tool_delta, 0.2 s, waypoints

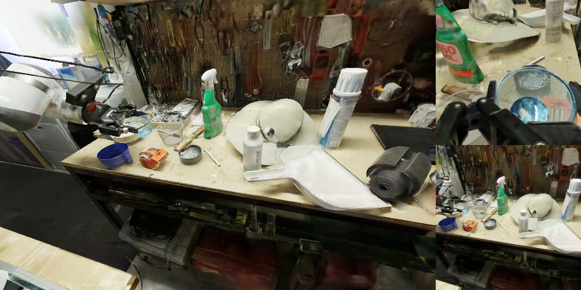R -274 229 499, 95 31 1, -5 18 -98, 80. Camera 378, -4 56 83, 100 8 0

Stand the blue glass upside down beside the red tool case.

R482491463499506510460
